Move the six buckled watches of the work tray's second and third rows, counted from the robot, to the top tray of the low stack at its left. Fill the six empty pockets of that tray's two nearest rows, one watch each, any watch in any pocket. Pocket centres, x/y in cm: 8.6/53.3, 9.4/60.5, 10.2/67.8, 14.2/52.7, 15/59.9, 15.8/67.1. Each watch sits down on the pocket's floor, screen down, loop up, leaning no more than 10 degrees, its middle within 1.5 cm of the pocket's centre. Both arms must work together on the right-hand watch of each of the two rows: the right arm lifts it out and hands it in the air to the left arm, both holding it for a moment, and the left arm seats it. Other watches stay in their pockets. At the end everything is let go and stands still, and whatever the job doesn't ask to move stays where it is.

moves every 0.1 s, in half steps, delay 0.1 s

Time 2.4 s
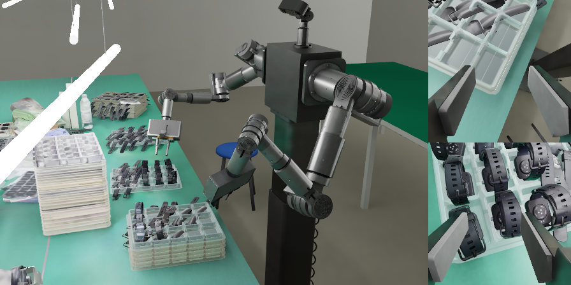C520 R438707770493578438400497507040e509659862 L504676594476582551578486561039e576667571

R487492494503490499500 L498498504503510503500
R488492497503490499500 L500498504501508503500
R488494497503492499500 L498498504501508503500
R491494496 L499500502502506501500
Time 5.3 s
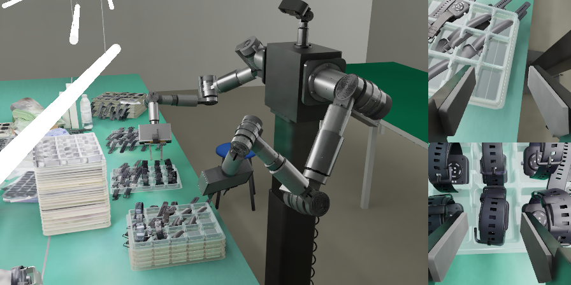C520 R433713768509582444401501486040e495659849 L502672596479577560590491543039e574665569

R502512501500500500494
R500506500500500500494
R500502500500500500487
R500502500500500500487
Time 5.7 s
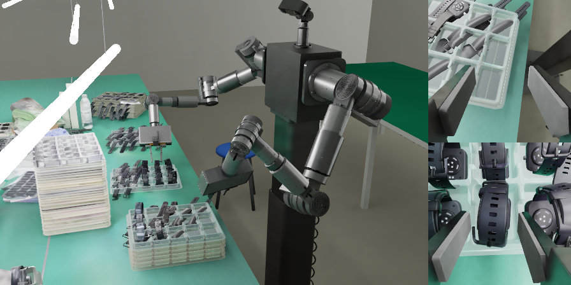C520 R433714768509582444401501486027e496660849 L502672596479577560590491543039e574665569

R502502501500500500487
R500500500500500500487
R500494500500500500489
R500488500500500500489
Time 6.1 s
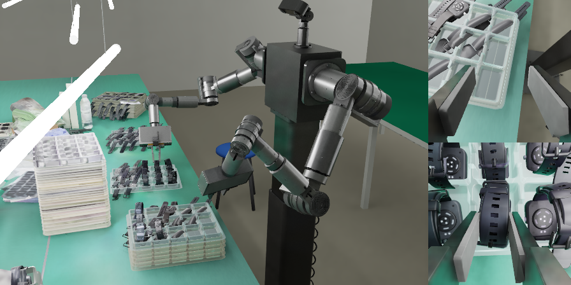C520 R434714768509582444401501486019e496660849 L502672596479577560590491543039e574665569

R499480502500500500494
R500474500499500502494
R498470499499502502494
R499472502500502500504
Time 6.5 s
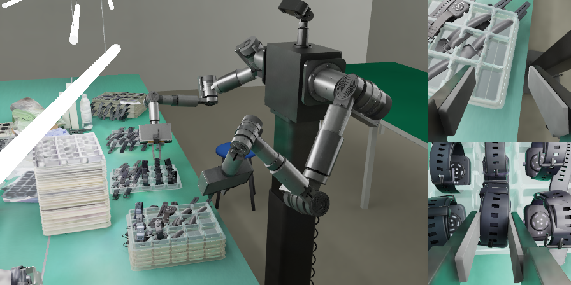C520 R434710768509582444401501486019e495659850 L502672596479577560590491543039e574665569

R499472502
R497472501
R498470499
R498470499
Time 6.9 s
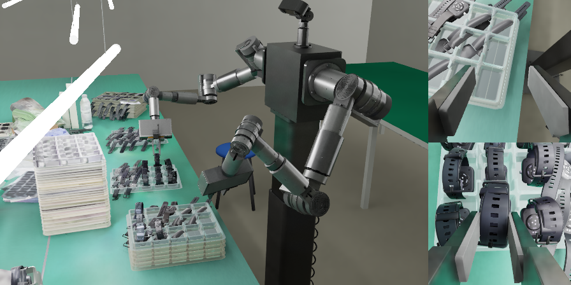C520 R434704768509582444401501487019e494657850 L502672596479577560590491543039e574665569

R498472499
R498472499
R500470500
R499470502
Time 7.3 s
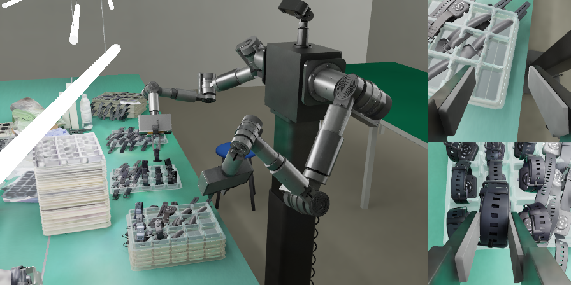C520 R434698768509582444401501487019e493656851 L502672596479577560590491543039e574665569

R497482501
R498494499
hold
hold
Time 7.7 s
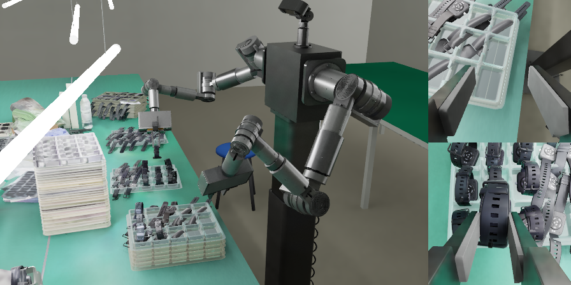C520 R433696768508582444401501487019e491655849 L502672596479577560590491543039e574665569

hold
R499500487e494504489
R499498447499498497500e480512461
R503494394e464520423
R508484344496494498500e454522388
R520470307496492498500e449520357
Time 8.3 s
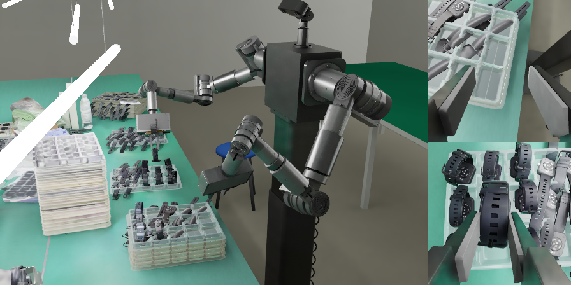C520 R434695750510582443401503486019e486658835 L502672596479577560590491543039e574665569

R530456288498492499500e453512335
R547442280497490501500e461500325
R560434286497492501500e474490327
R569430305498492504500e487482337
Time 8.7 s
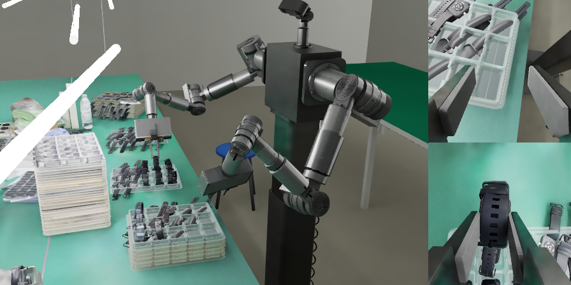C520 R441686708512582444402503483019e479659805 L502672596479577560590491543039e574665569

R570434336498492504500e498478361
R560444375498494504500e503478394
R539464426e504486436
R517484471e502494475
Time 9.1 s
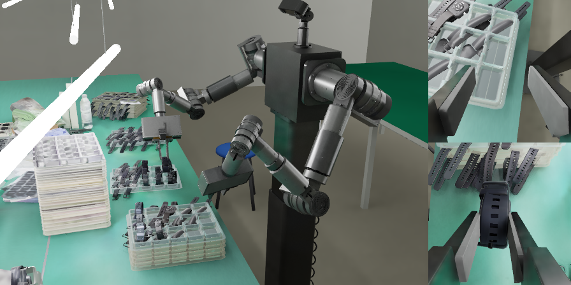C520 R453675682513582444402501479019e478656783 L502672596479577560590491543039e574665569

R505498493
hold
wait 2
L485502513502502501500e491498505
L447502555507506503500e466494522
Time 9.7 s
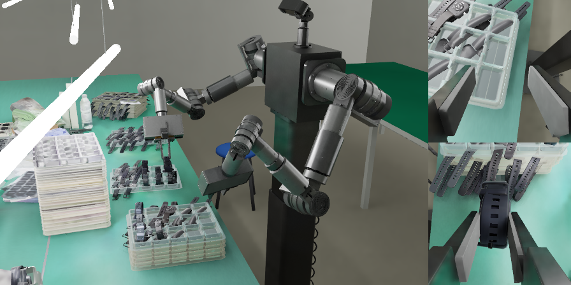C520 R453675681513582444402501479019e478655780 L499673599479576562590490542039e569664572

L404500608514512504500e433486547
L372498660515516505500e406476568
L361494696513518506500e395464585
L370490716509520509500e392452595
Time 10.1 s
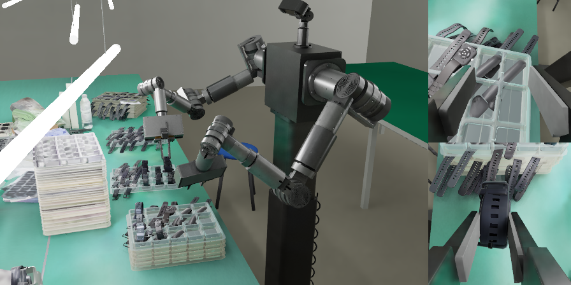C520 R453675681513582444402501479019e478655780 L476674627483570570594490533039e557660582

L390488714501520512500e402444597
L414486694497518512500e417442593
L441490653493516510500e436446575
L467492595495510507500e462464547
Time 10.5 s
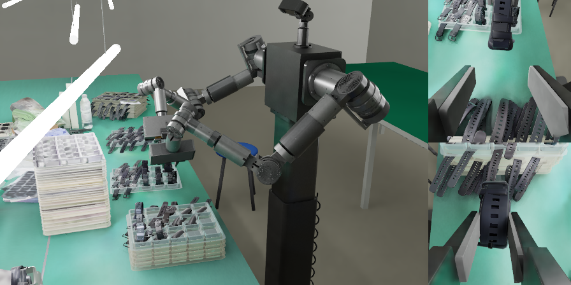C520 R453675681513582444402501479019e478655780 L456672666486569571598498522039e541651598

L490494537e485484520
L499498508
hold
hold
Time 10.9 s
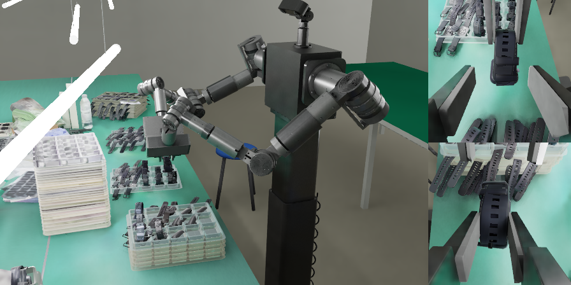C520 R453675681513582444402501479019e478654780 L455672671487570570598499520039e538647602

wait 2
R498490495
R496480489
R495474487
R497474488e504490471
R500476485e508494466
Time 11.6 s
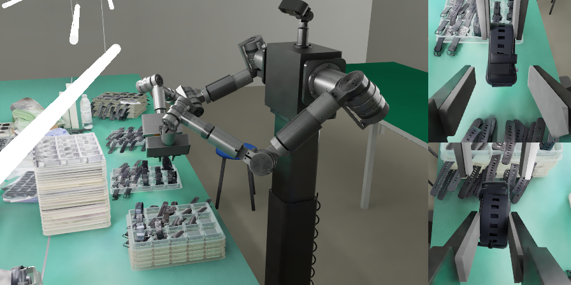C520 R452670679512582445402501480019e478652777 L455672671487570570598499520039e537647602

R505478478
R504484482
R503486488
R502492495e507500484
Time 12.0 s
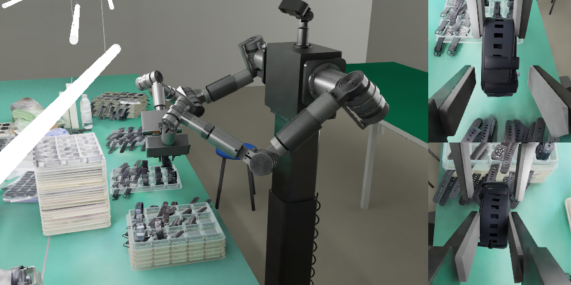C520 R452667676513582444402501479019e478651773 L455672671486570570598499520039e537647602

Re510504487
R502500496
hold
hold
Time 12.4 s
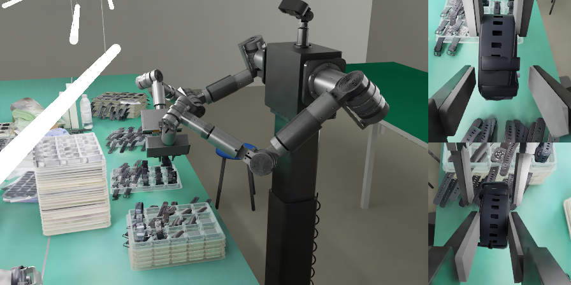C520 R452667676512582444402501480019e479651771 L455672671486570570598499520039e537647602

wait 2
L501500498500500500494
L501500498500500500494
L500500500500500500487
L500500500500500500487e499488473
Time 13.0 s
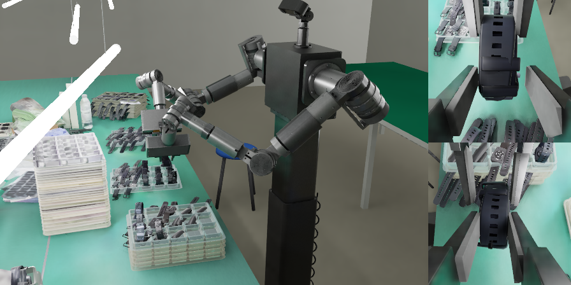C520 R452667676512582444402501480019e479651771 L455671671486569571598499520026e537647601

L500500500500500500487e499486469
L500504491497500501487
L499500502500500500489
L500500504500500500494
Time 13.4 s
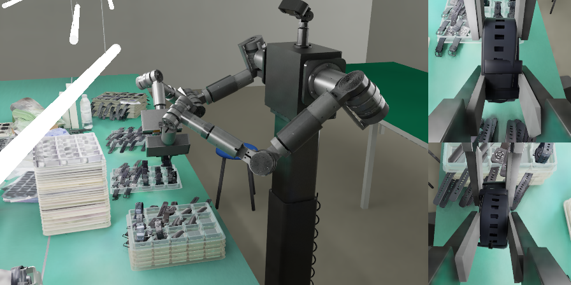C520 R452667676512582444402501479019e479651771 L455671671486570570598500520020e537646599

L501500503500500500494e499488478
L502500501500500500494e499490478
L502502496498500499504
hold
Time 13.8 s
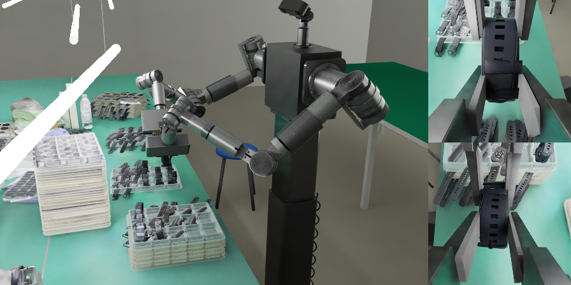C520 R453667676513582444402501479019e479651771 L455671671486570570598499520020e537645597

hold
hold
hold
hold
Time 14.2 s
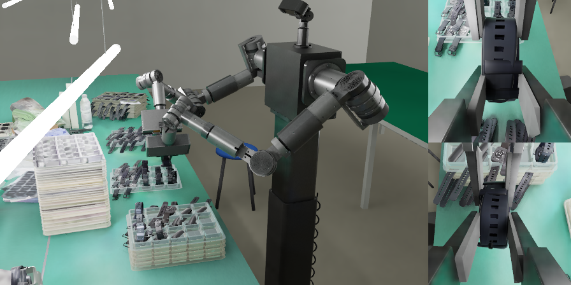C520 R452667676512582444402501479019e479651771 L455672671486570570598499520020e537644597

R500498500500500500520
R502498501500500500520
R499490506500500500507 L500488496
R497482512 L501478492
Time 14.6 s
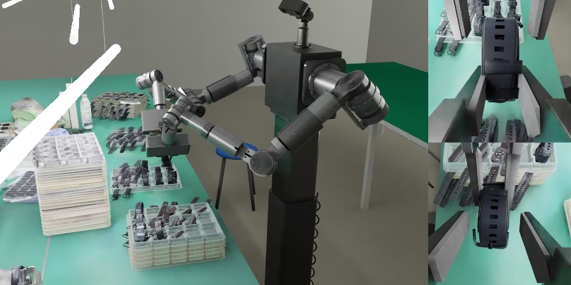C520 R453666676513582444402501479039e479651770 L455671670487570570598499520020e537643595

R495476515e505498489 L500474491e496480474
R495476515e506500485 L500472491e495476472
R500474511 L499474487
R498476514 L500472489
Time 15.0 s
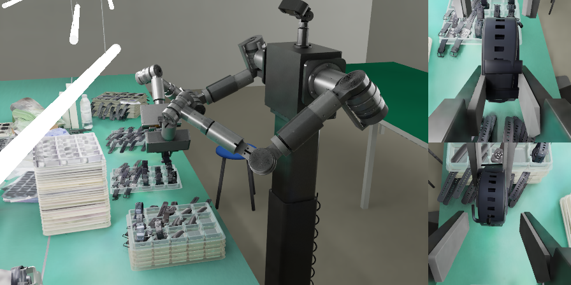C520 R452661680513582444402501479039e479650770 L455666669486570570598499520020e536640593

R496486509 L501484494
R497496503 L499496497
R500500500
hold
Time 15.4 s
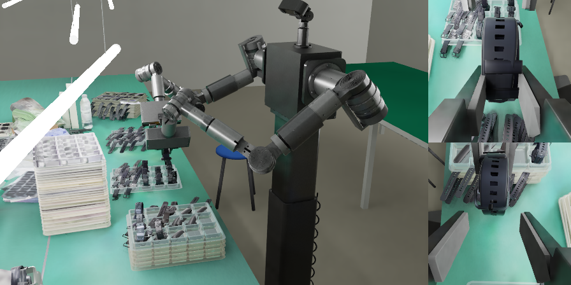C520 R451660681513582444402501479039e478649770 L455664668486570570598499520020e538642590

L512506477503500499500e514518489
L546524415508500497500e551556459
L592550342510498498500e600596426
L633568290505494498500e640614411
L655576282498492499500e657600417
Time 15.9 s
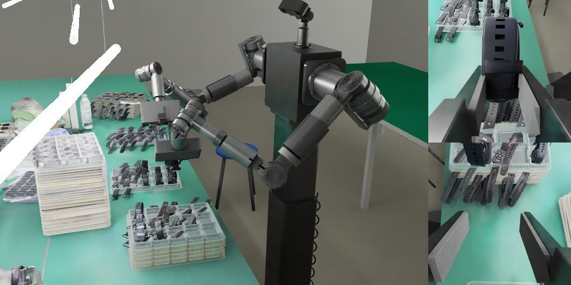C520 R451660681513582444402501479039e478649770 L473671640487567573598498519020e552653581

L651566311491494500500e646572431
L603542375489494500500e598540456
L544520450496496498500e543516482
L510506491
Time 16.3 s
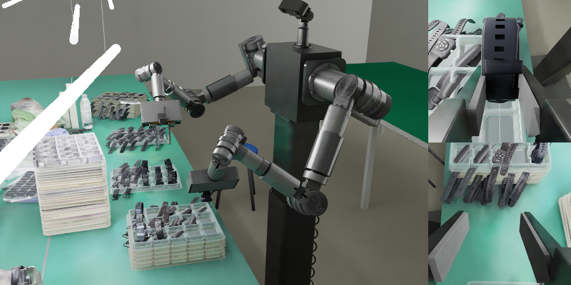C520 R451660681513582444402501479039e478649770 L495679613484570569597499523020e573665570

hold
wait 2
R491514516e500510515
R467552560498498499500e501532557
R441602618496498498500e507560612
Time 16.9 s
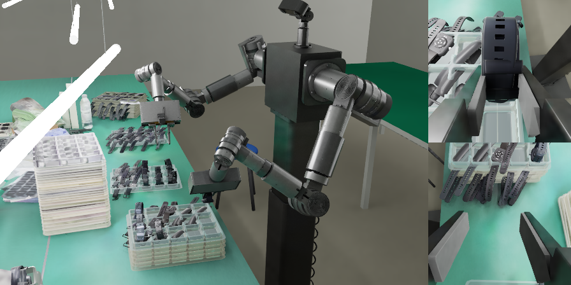C520 R449663685513581443403500477039e479653778 L495680613484570569597499523020e574666570

R430640672496500498500e522574658
R437660717500502500500e538572690
R455654734504502502500e554556694
R474634727505502504500e561536678
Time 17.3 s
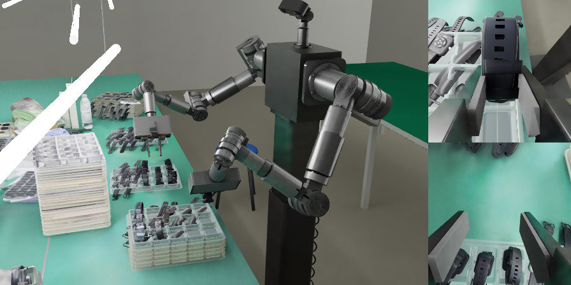C520 R436695730513580442403497475039e486665811 L495680613484570569597499523020e574666570

R490600690507502505500e559518644
R499562626505502502500e540506592
R503526554e516500538
R501506513
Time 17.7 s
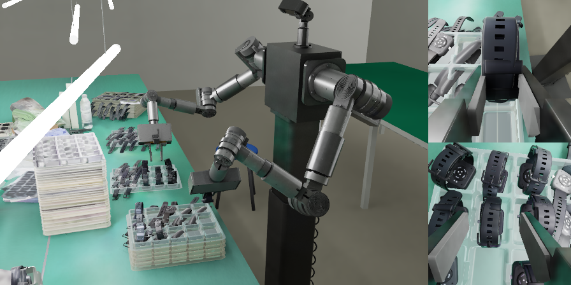C520 R435706752511582444403496476039e493668830 L495680613484570569597499523020e574666570

hold
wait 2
R500510500 L500512500
R500518500 L500524500497500501500
R502520501 L500530500
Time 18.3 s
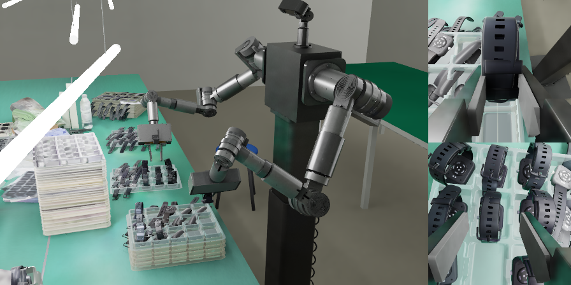C520 R435708751510582443403496476039e494668830 L495682613484571569597500523020e575667570

R503520499 L501530503
R503520499 L502528501
R503520499 L502528501
R502520501 L500530500
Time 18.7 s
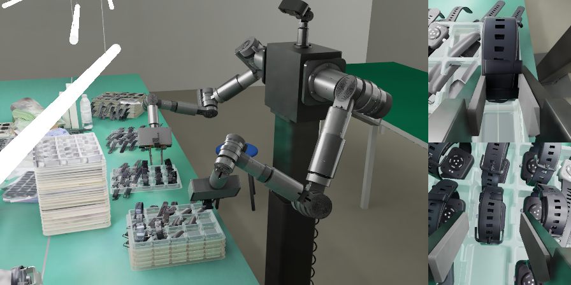C520 R435711751510582443403496476039e495669830 L495687613484571569597500523020e577668571

R500520500 L500530500
R500520500 L502528501
R502518501 L502528501
R502512501500498500494 L502528501
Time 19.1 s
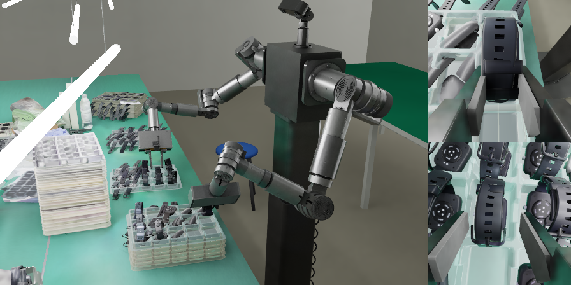C520 R435715751510582443403496476039e496670830 L495693613484571569597500523020e579670572

R501508498500498500494 L502528501
R501504498500500500487 L500524500
R500502500500500500487 L500520500
R500500500500500500487 L500514500
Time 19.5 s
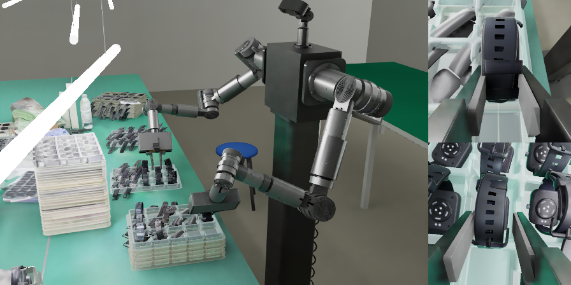C520 R435716751511582443403496475024e496670830 L495698613484571569597500523020e580671573

R500500500500500500487 L502510501
R500494500500500500489 L502504501500502500519
R500488500500500500489 L500502500500502500519
R500482500502500501494 L498500499500500500506
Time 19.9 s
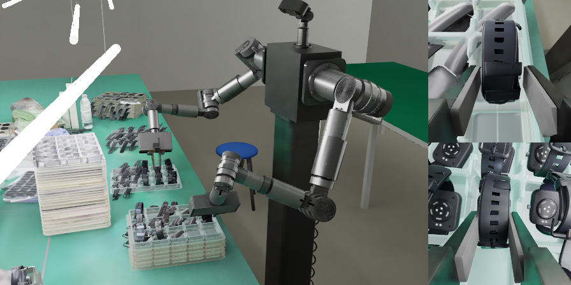C520 R436716751511582444403496475019e496670830 L495700613485571569597500522038e580671573

R498478499500500500494
R498476499500500500494 L500490500
R497476501500500500504 L500478500
R497476501 L499474502
